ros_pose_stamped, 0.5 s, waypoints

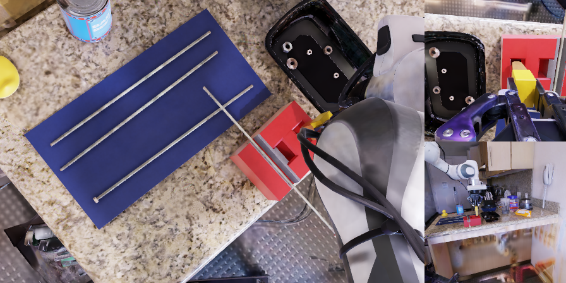R 539 -85 139, -1 0 -100, -67 74 0, 23. Camera 455 200 708, 10 -19 -98, -2 -98 19
pose: {position: {x: 0.5388, y: -0.0849, z: 0.1395}, orientation: {x: 0.359, y: -0.933, z: 0.001, w: 0.003}}
gripper: {position: 0.0232}

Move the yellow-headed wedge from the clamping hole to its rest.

pose: {position: {x: 0.5386, y: -0.0810, z: 0.1393}, orientation: {x: 0.358, y: -0.934, z: -0.004, w: 0.002}}
gripper: {position: 0.0001}
